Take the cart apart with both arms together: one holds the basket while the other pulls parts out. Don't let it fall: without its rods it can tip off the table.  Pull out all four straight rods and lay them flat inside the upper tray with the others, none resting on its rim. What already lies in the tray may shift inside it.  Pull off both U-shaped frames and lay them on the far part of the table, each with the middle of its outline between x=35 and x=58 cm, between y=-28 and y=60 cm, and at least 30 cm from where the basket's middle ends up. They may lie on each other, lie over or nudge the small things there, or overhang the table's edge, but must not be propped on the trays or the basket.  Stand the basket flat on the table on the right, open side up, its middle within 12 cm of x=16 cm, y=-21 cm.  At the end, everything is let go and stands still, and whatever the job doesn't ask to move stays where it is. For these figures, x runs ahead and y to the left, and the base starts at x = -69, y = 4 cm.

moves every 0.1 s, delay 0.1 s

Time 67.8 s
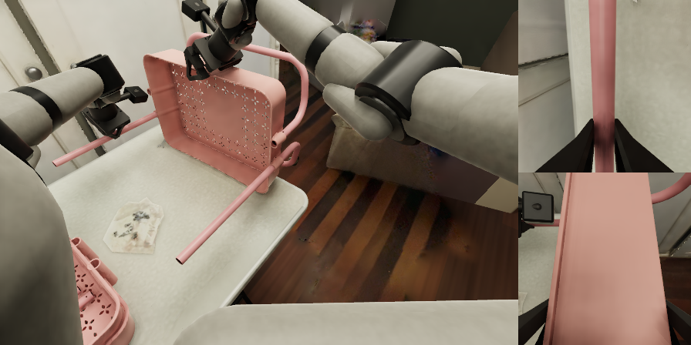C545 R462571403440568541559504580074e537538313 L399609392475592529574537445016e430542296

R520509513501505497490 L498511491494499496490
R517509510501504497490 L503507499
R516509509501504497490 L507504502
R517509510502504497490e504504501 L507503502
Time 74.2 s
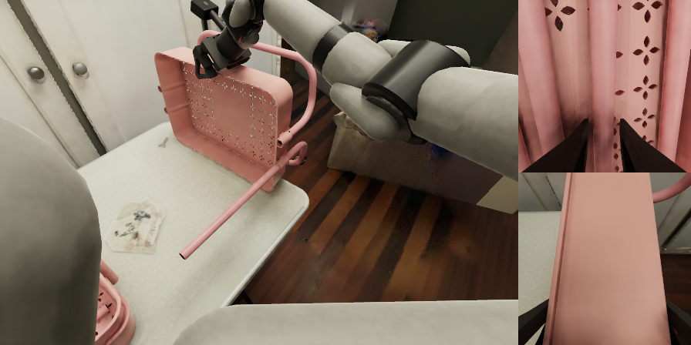C545 R467571406443569544563502578074e539538314 L400626255524597493571477434025e424504223

R502500503 L488496499501498503500
R502500503 L490497499500498503500
R502500502 L494498500
R502500502 L498499501
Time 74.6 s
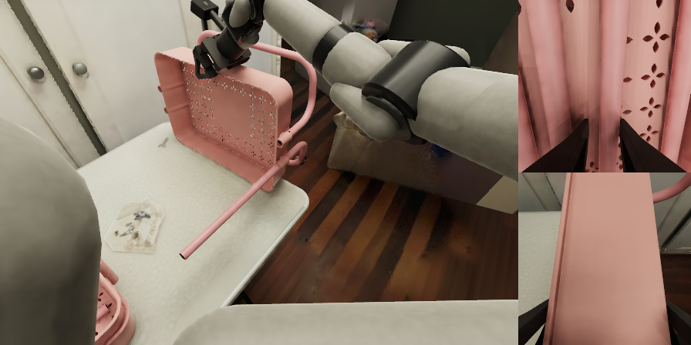C545 R467571406443569544563502578074e539538314 L397625255521597493573479435025e425503223

R502500502
R502500503
R502500503
R502500502
R502500502
R502500502
R502500502
R502500503
R502500503
R502500502 L500495500
R502500502 L500490500
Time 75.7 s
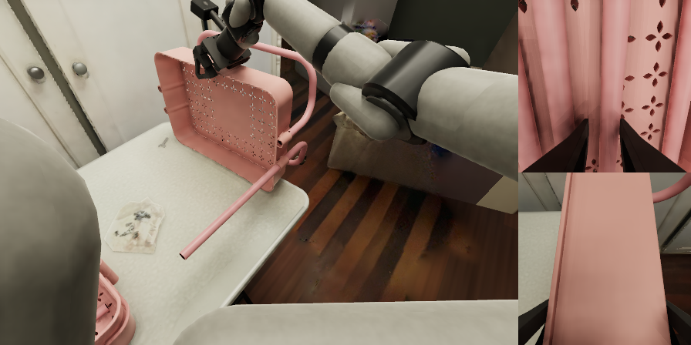C545 R467571406443569544563502578074e539538314 L396624255521598493574480435025e426503222

R502500502 L501470499
R502500503 L502454499
R502500503 L510449512501498498507
R502500502 L520454520500497497507
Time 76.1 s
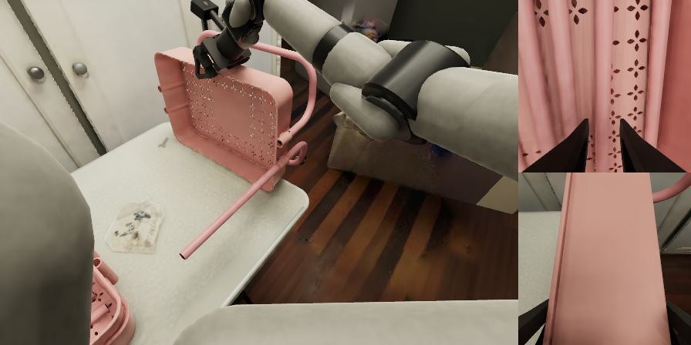C545 R467571406443569544563502578074e539538314 L397614256521598494573480435025e431499216

R502500502 L537472537501497494508
R502500502 L545486547501497492505
R502500503 L550496550500498491506
R502500503 L552498554500499491500
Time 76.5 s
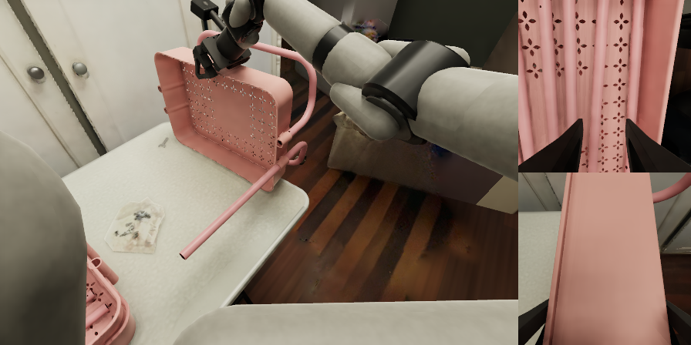C545 R467571406443569544563502578074e539538314 L410600272527596496576476439035e434497213

R502500502 L551498554501499491507
R502500502 L550498554501499492505
R502500502 L552499552501499492507
R502500502 L555500551501499491505
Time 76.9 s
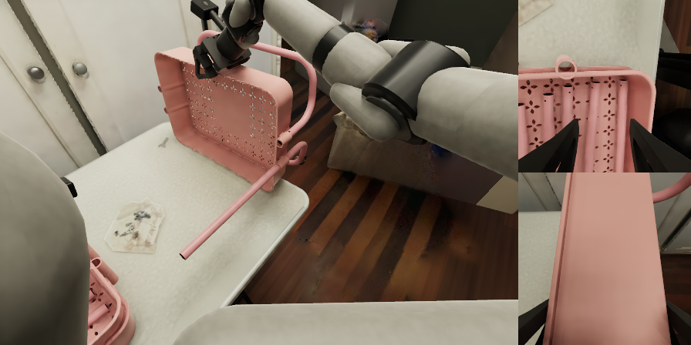C545 R467571406443569544563502578074e539538314 L427598293536593499576470442042e424502223

R502500503 L559503547501499491505
R502500503 L559504545501499492500
R502500502 L561505542500499492500
R502500502 L562505542501499492500
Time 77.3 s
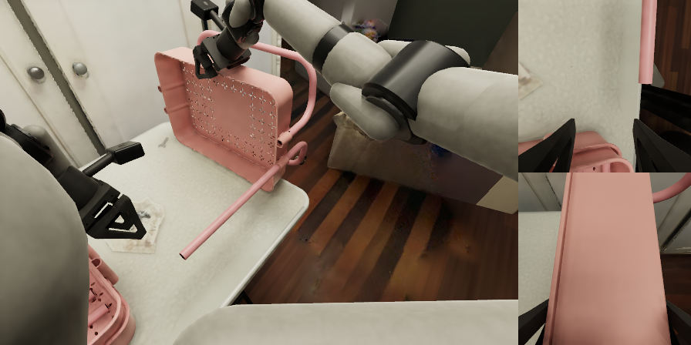C545 R467571406443569544563502578074e539538314 L449597313545589503574464444047e416510240

R502500502 L563507541500498492500
R502500502 L563507540500498491500
R502500502 L559506537500499492500
R502500503 L555506533500499492500
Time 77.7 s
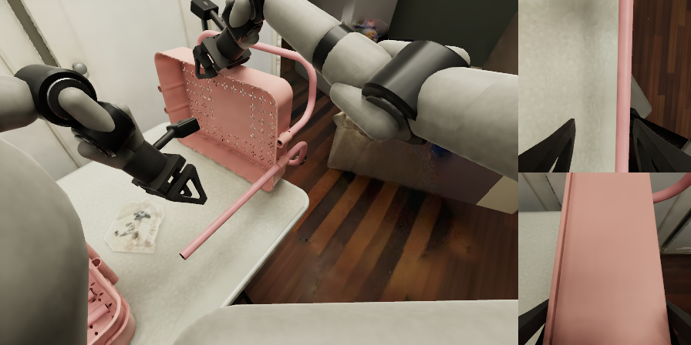C545 R467571406443569544563502578074e539538314 L471599330553584507573458446047e413520260

R502500503 L539504522500500494500
R502500502 L524503512500500496500
R502500502 L510502506
R502500502 L505501504
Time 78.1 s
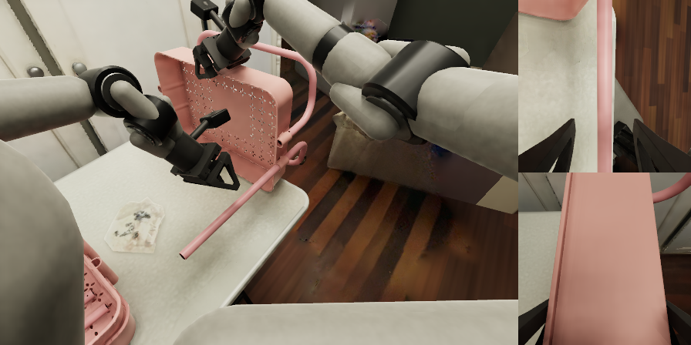C545 R467571406443569544563502578074e539538314 L483600337558581507571455446047e415527271

R502500503 L504501501
R502500502 L503501501
R502500502 L503501501
R502500502 L503501501
R502500503 L503502501
R502500502 L502501500
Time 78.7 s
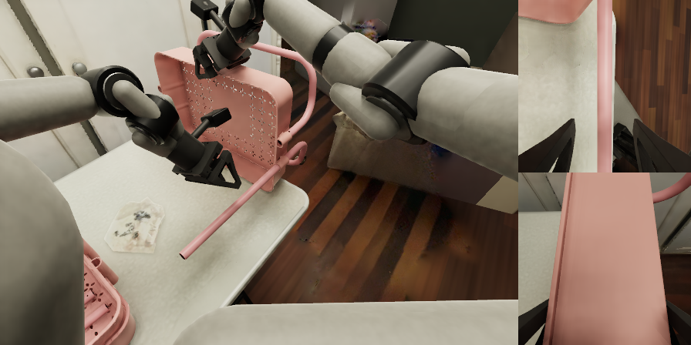C545 R467571406443569544563502578074e539538314 L484600338558581508571454446047e415527272

R502500502
R502500502
R502500503
R502500503
R502500502
R502501502 L502503500
R502501502 L503505500
R502503502 L510515500
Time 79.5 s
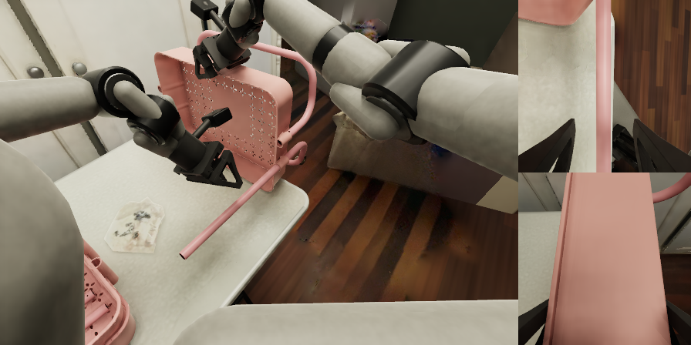C545 R467571406443569544563502578074e539538314 L485600338559581508571454446047e415528272

R502504502 L514524500
R502505503 L518530499
R503506503 L518529500
R502507503 L512520500
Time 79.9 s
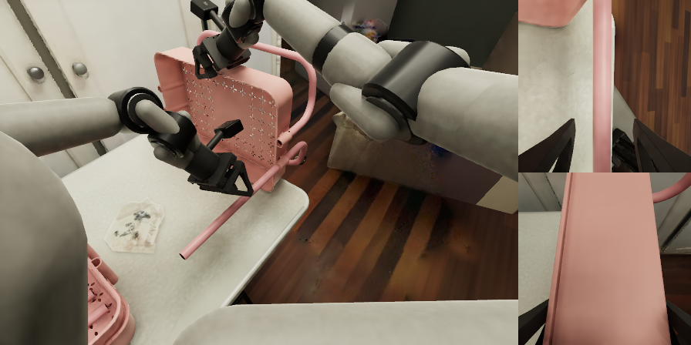C545 R467571406443569544563502578074e539539314 L490608339559580508571453447047e416533276

R502507502 L507512499
R502507503 L501506501500500501460
R502507503 L499504502500500501460
R503507503 L498502501501500501465
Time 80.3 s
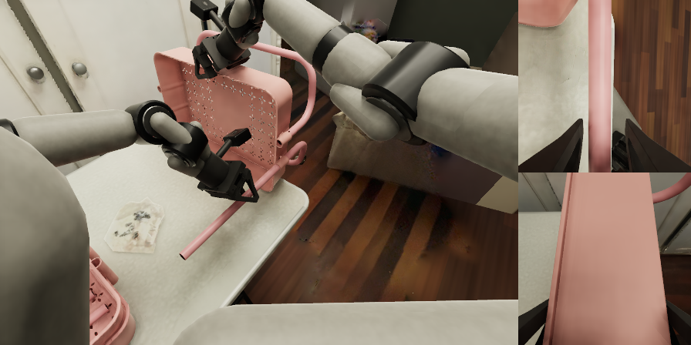C545 R467571406443569544562502578074e539539314 L493612339560580507570452447034e417536279

R503507503 L500501499501500501484
R503507503 L499502499500500501484
R503507503 L500501499500501501484
R503507503
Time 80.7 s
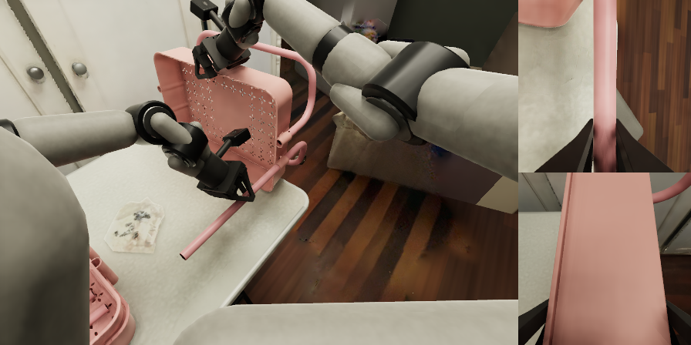C545 R467571406443569544562502578074e539539314 L493612339559581508571453447016e417536279

R503507503
R503507503
R503507503
R503507503
R503507503
R503507503
R503507503
R503507503
R503507503
R503507503
R503507503
R503507503
R503507503 L498500498498500498490
R503507503 L497499496496500496490
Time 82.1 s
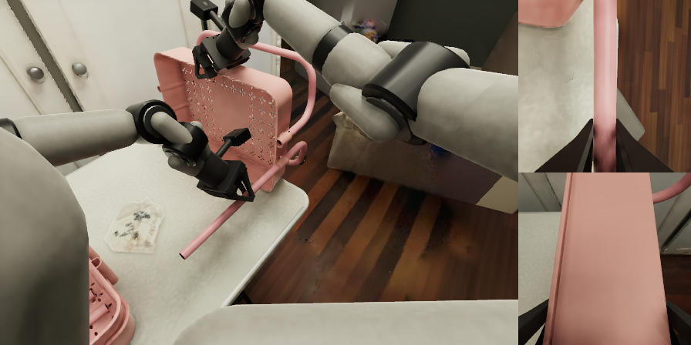C545 R467571406443569544562502578074e539539314 L493612339558581508571454447016e417536279

R503507503 L495498492492500493490
R503507503 L492496489490500491490
R503507503 L491497487489500490490
R504507503 L492497489490499489490
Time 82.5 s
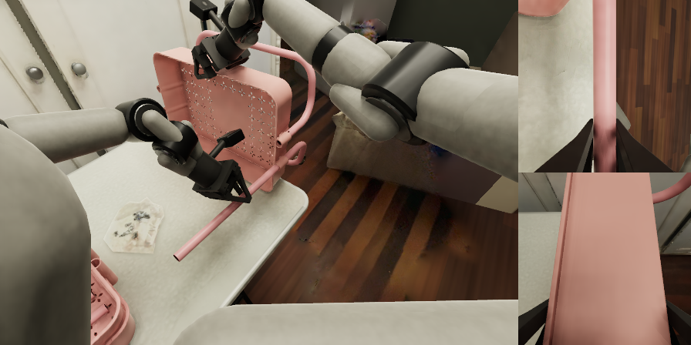C545 R466571406443569544562502578074e539539314 L491611337564577501567445450016e417536278

R504507503 L495498494493499491490
R504507503 L496498495495499493490
R504507503 L497499499498499496490
R504507503
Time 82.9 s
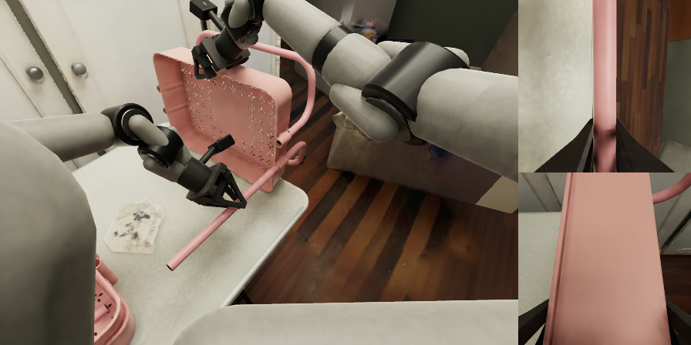C545 R466571406442569544562502578074e539539314 L489611333573568493560432458016e416536276

R504507503
R504508503 L499499502
R504507503 L500499502
R504507503 L500499502
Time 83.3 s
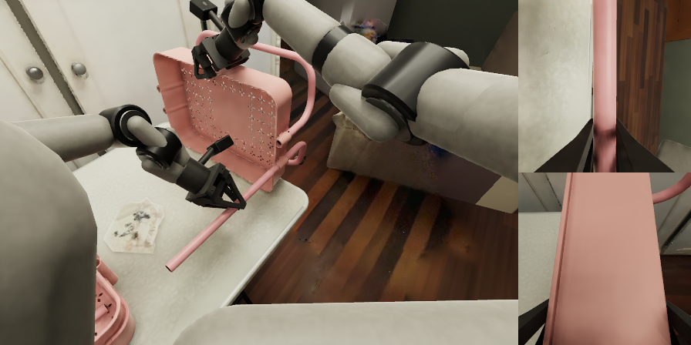C545 R466571406442569544562502578074e539539314 L489611333574567492559431458016e415536276

R504507503 L500499502
R504507503 L500499502
R504507503
R504507503
R504508503
R504507503
R504507503
R504507503 L500502499501499500490
R504507503 L500505497502499499490
R504507503 L491505486
R504507503 L482503476
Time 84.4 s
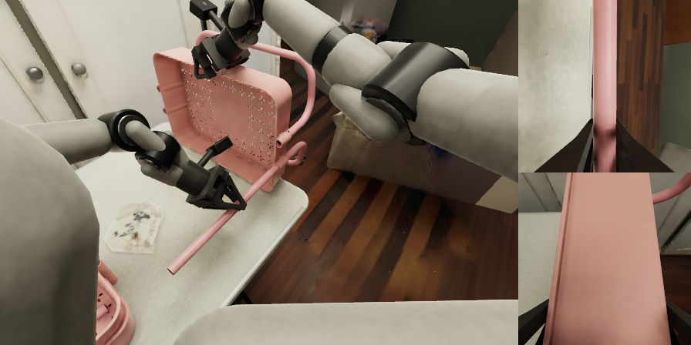C545 R466571406442569544562502578074e539539314 L489611332575566494558431458016e414536274

R504507503 L476500468
R504507503 L473500468
R504507503 L476493474
R505507503 L481485481
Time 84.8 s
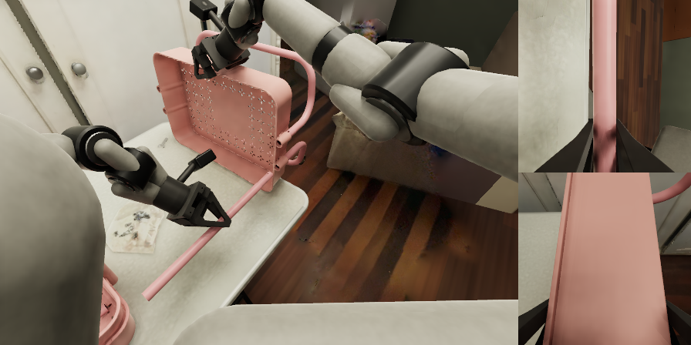C545 R466571406442569544562502578074e539539314 L482611322575565494557430457016e412530265

R504508503 L477483481502499503490
R504508503 L468486477503500505490
R505507504 L452491469505500507490
R505507504 L443491467507500509490
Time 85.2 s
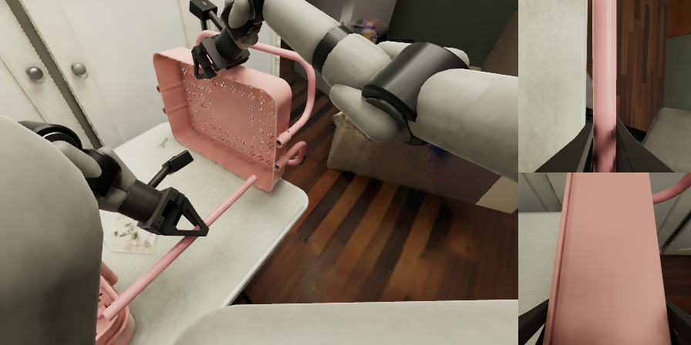C545 R466571406442569544562502578074e539539314 L471604312573568496560434454016e412518251

R505508504 L437492463507499510490
R505508504 L437490464507500510490
R505507504 L440491460507500510490
R505507504 L442493458507500510490
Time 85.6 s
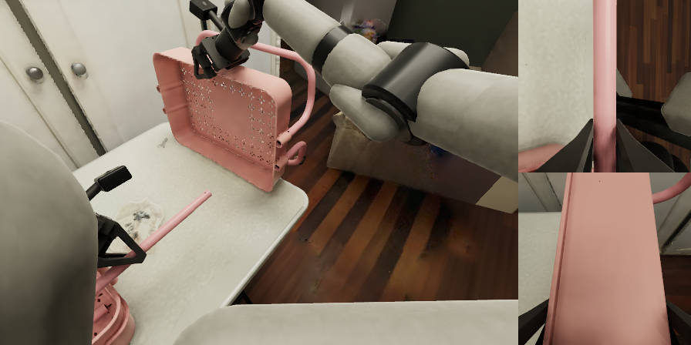C545 R466571406442569544562502578074e539539314 L451601300565576502565445448016e418506232

R505507504 L447498452507499509490
R505507503 L449502449507499509490
R504507503 L449505445507499510490
R504507503 L451505446507500510490
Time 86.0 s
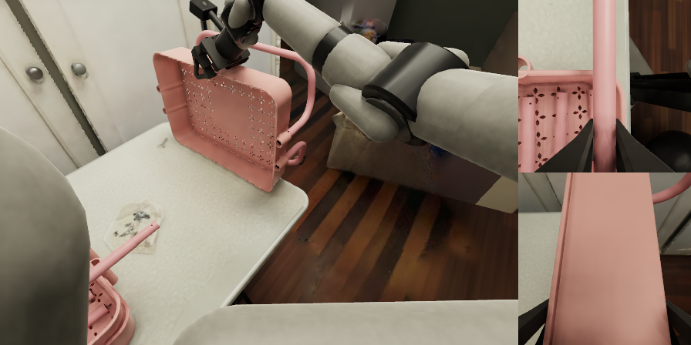C545 R466571406442569544562502578074e539539314 L428600279554584511571462440016e432498214

R505508504 L455506447507499509490
R505508504 L457508448506499509490
R505507504 L469518463504499506490
R505507504 L480526478503499504490
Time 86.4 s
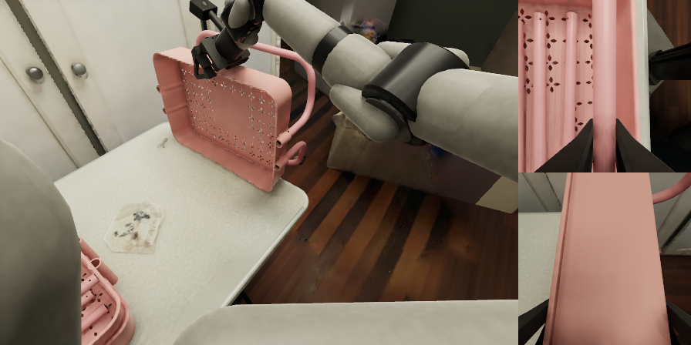C545 R466571406442569544562502578074e539539314 L412602259544588518574476437016e440498206

R505507504 L493535494
R505508504 L499540501e472511524
R505508504 L500539502e471512528
R505507504 L501537501
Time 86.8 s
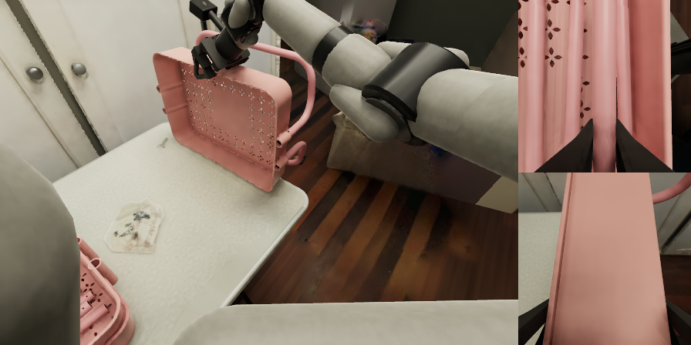C545 R466571406442569544562502578074e539539314 L408615256541589521575481437016e433502210

R505507504 L500526499
R505507504 L500515501
R505507503 L499506501500500501514
R505507504 L499504499499499501511
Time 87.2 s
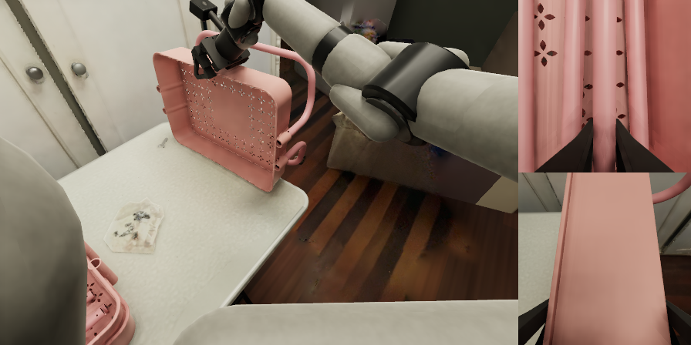C545 R466571406442569544562502578074e539539314 L408623256541589521574480436016e427505217

R504507503 L500504498499499500510
R505508503 L499503498
R504507503 L500503498
R505507504 L500503498
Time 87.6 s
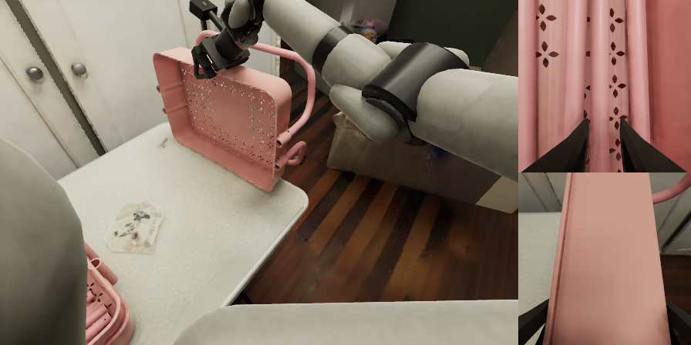C545 R466571406442569544562502578074e539539314 L408623256541589521574480436025e427505217

R505507504 L500503498
R505507503 L499503499
R505508503 L499502499
R505507504
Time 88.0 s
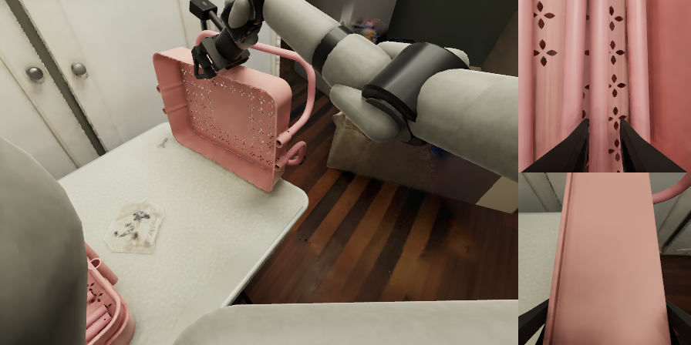C545 R466571406442569544562502578074e539539314 L408623256541589521575480436025e427505217

R505507504
R505507503
R505508503
R505508504
R505508504
R505507503
R505508503
R505508503
R505507504
R504505502502501499490 L500496500
R503503501503501498490 L500491500
R500494497508501494490 L500471500
R498486493512501491490 L500455499
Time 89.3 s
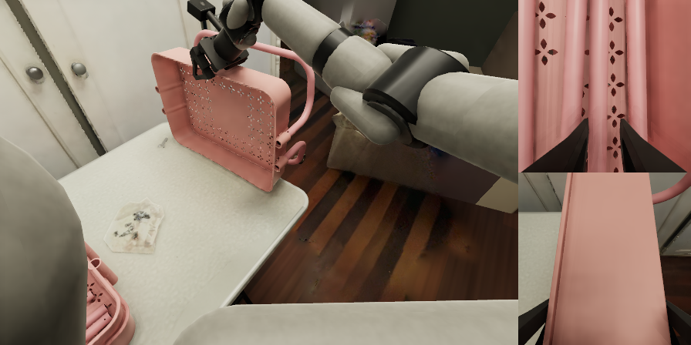C545 R465571404443568545562499579074e540540314 L409621256542589520575479437025e429504215

R500481491514499489490 L497449501
R503476491514497490490 L497453500501500501500
R508478487511489495490 L497464514503501501506
R510479483509481499490 L496473525504501502506e507493500
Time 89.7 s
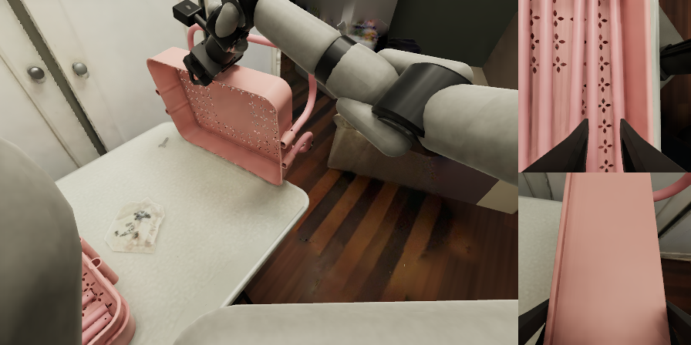C545 R465570399450569552557481580074e546544314 L408603258541589521575481436027e439498207

R516482482507476501490 L497478536505503502506e498496505
R521484482508475500490 L496479538505503502500
R521482481508474500490 L495481538505503502505
R520482481509474500490 L498480542506504501500
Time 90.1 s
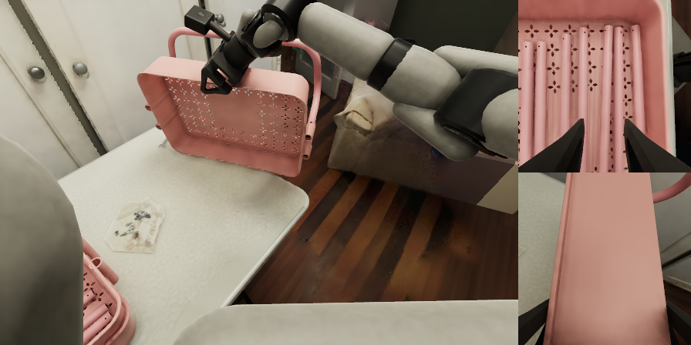C545 R471570390433566534527478594074e563544313 L404593271537589527575488434033e439496208

R518482480509474500490 L499480543506504501505
R517481479509474501490 L498481541506504501500
R516482478508473501490 L497480542506504502505
R515485476507473501490 L496480542506504502500
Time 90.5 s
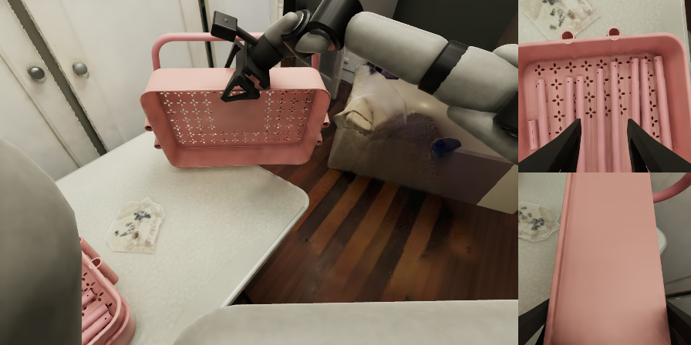C545 R478570382425564515497474596074e576542310 L403587285537587532572495431038e436497210

R516486478507473501490 L494479542506503502505
R517485480508474502490 L495480542506503502500
R517485479509477503490 L501484544506503503505
R517488478509480504490 L507488545506503503500
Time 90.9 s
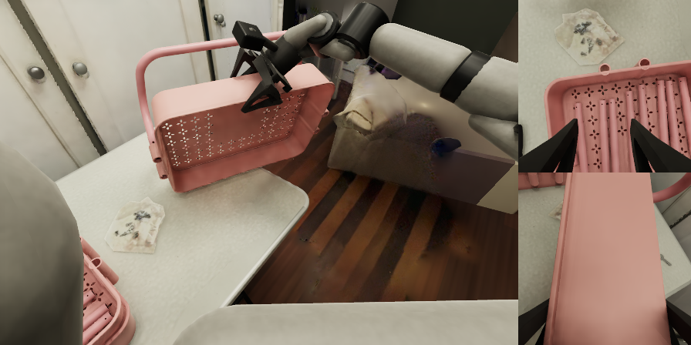C545 R487571371424563485458468585074e583545307 L400578303535586538570503428043e429499216

R517493477512488506490e523512487 L524498549506504502505
R516496475515494508490 L538507553506504502500
R517499474516498510490 L551513555506505501500
R519503476516499510490 L552514555505505501500
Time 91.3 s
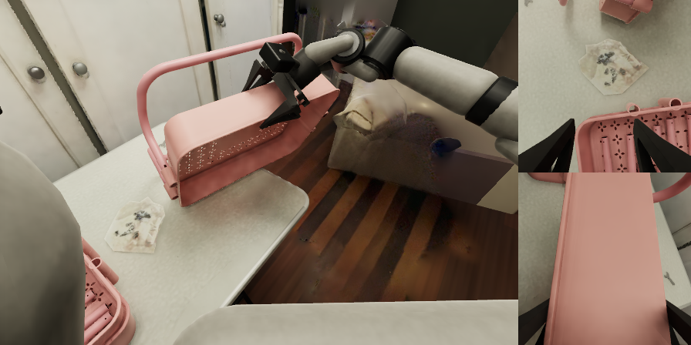C545 R493573362423560481448457574074e591550302 L406577320532584543568512428048e424501222

R519507476516500510490 L551515554505504502500
R517509475516500510490 L552515555506504502500
R516512475515499510490 L554515555506505501500
R516514476514499510490 L554515554505504501500
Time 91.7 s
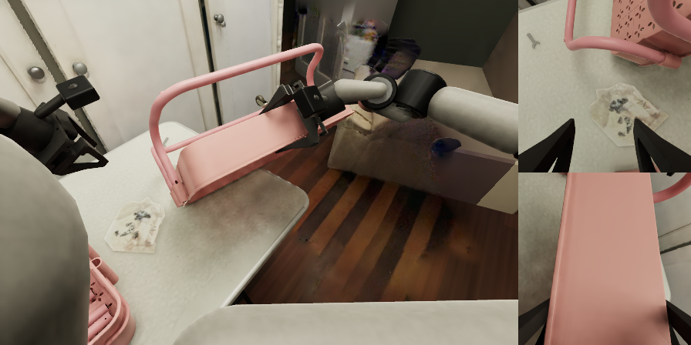C545 R502580351414551493456435562074e604553289 L426583344530582549564521426048e416508239

R515517477514500510490 L554515555505504501500
R515519478514500509490 L552516554505504501500
R514522480514500509490 L552516554506504501500
R514524481514500509490 L552515555506504502500
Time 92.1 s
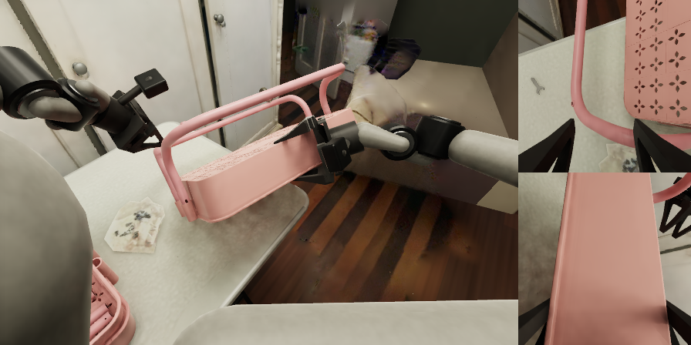C545 R509590342408539501466420549074e611558280 L445589366530579554561527426048e413520260

R512524483513500508490 L550514551505504502500e511546553
R511524486512500507490e503524483 L548511547505504501500e516544547
R507516492508500505490e501519488 L533510530503503500500
R503508495504500502490 L518510515
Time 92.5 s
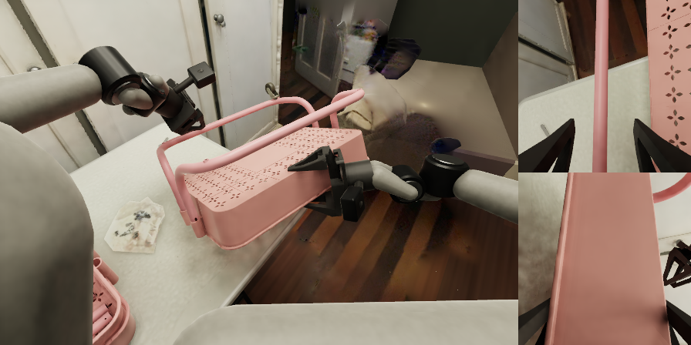C545 R514600335404527506477409535074e613565273 L462593385530576558557534426048e416535278

L505501507
L500499504
L500497502
L500497502
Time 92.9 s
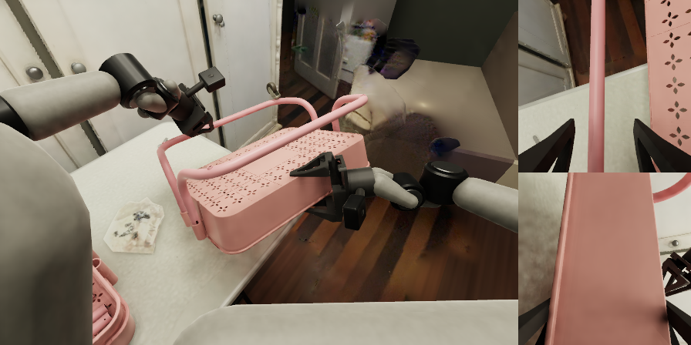C545 R514601335404526507478408534074e613567271 L464596387531576557557533425048e418538282

L500497502
L500497502
L500498502
L501499501
L501499501
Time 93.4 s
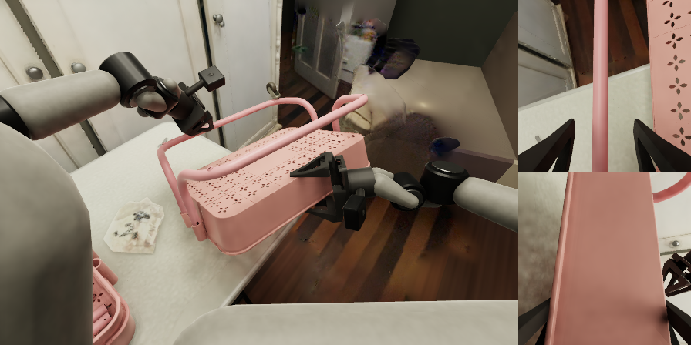C545 R514601335404526507478408533074e613567271 L464595388530576558557534425048e418538282

hold
hold
hold
hold
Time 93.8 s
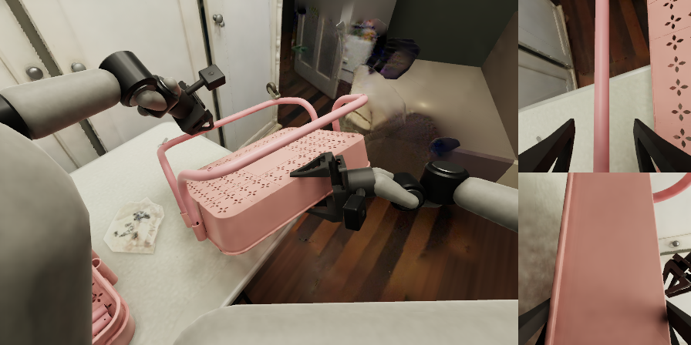C545 R514601334404526507478408533074e613567271 L464595388530576558557534425048e418538282

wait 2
L500503501
L501505502
L504511507500500501500
L507517512
L509522513
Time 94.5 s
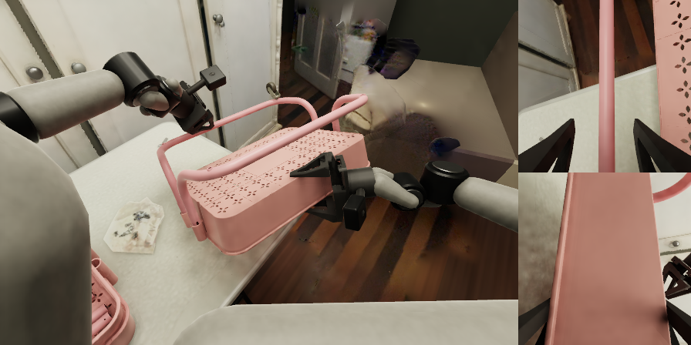C545 R514601334404526507477408533074e613567271 L464596391529576559557536426048e420539284

L510523513
L508514509500500499500
L507507505
L503502502500500500460
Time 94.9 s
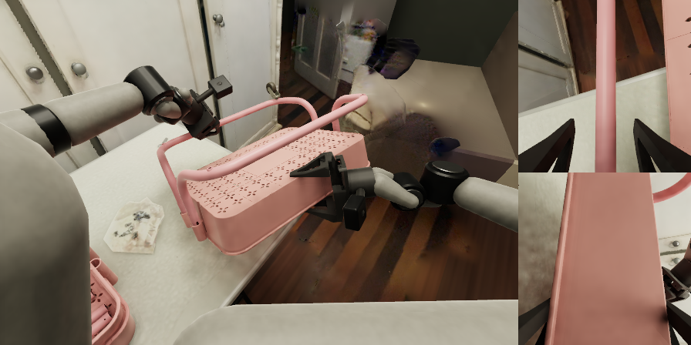C545 R514601334404526507477408533074e613567271 L467603395529576558557535426048e423545288

L500501502500500500460
L500501501500500500464
L500501500500500500484
L500501500500500500484
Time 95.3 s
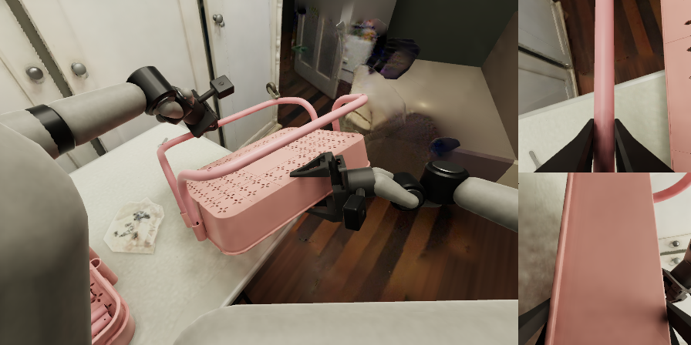C545 R514601335404526507477408533074e613567271 L467604395529576558557535426016e423545289

L500502500500500500484
L500501500
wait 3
L500498501
L499495502
L497490504
L496485505
L495480507
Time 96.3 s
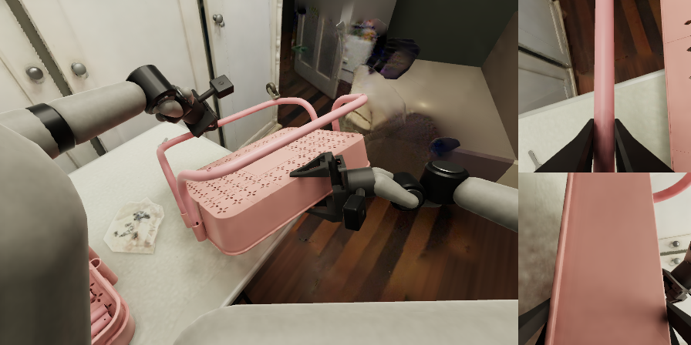C545 R514601334404526507477408533074e613567271 L467604395529577557557534425016e424544289

R501501501 L494475510
R500501501 L491465514
L491461514
L490456516
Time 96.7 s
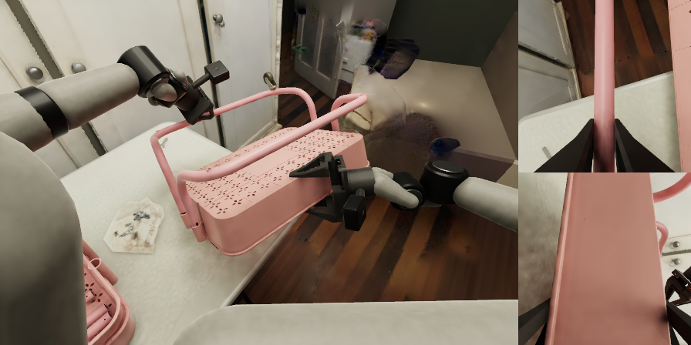C545 R514601334404526507477408533074e613567271 L464595398529577557557534425016e424541290

L492455516
L496468511
L499481506
L501493501
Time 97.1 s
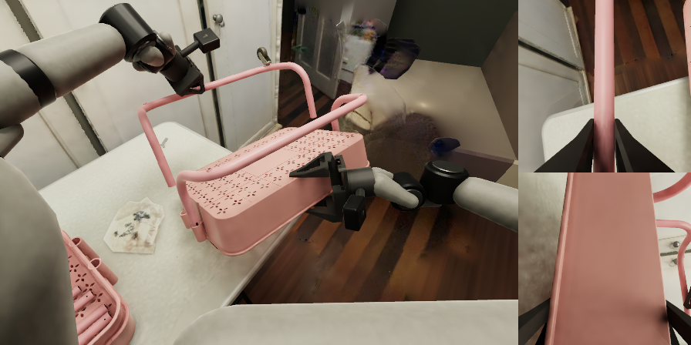C545 R514601334404526507477408533074e613567271 L461581404528577558557535426016e426535291

L500497500
L500496500
L500496500
L500496500
L500497500
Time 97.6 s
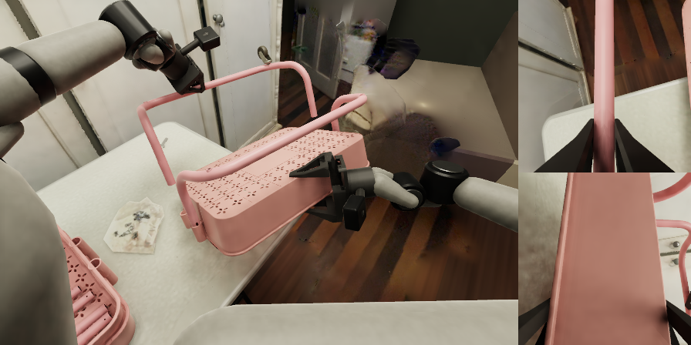C545 R514601334404526507477408533074e613567271 L461581404529577557557535425016e426535291

hold
hold
hold
L495502499500499499490
L491504497500497499490
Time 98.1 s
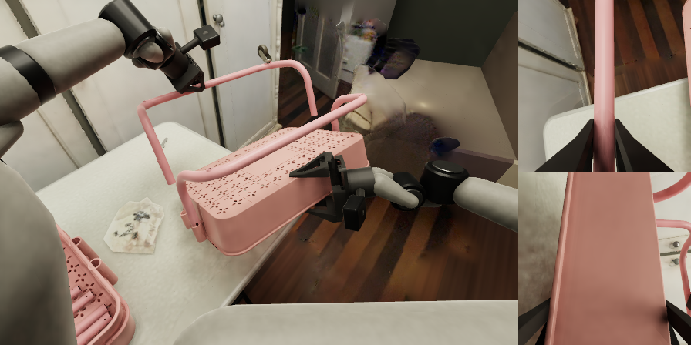C545 R514601334404526507477408533074e613567271 L461580404529576558557535426016e426535291

L470512491499491497490
L453519486498487495490
L435528481496482494490
L429530480496481494490
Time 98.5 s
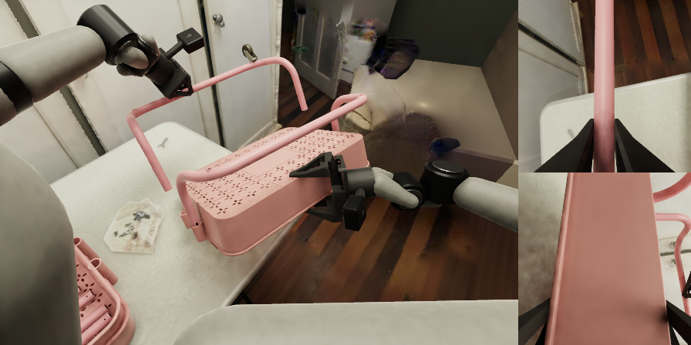C545 R514601334404526507477408533074e613567271 L450583400527575560567530432016e421535286

L432529479496481493490
L434528479497482493490
L435529479497481493490
L434532477496479493490
